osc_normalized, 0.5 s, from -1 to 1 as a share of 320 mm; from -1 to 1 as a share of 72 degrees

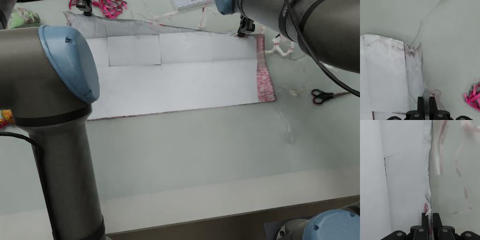R 677 -309 64, 2 12 -99, 98 -19 0, 9. L 775 177 131, 2 13 -99, 98 -19 0, 9. Camera -25 4 856, 46 -7 -89, -15 -99 0

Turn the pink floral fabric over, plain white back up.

[0.019, -0.002, -0.042, -0.019, 0.004, -0.018, 1.00, 0.046, -0.004, -0.078, -0.017, 0.000, -0.011, 0.99]
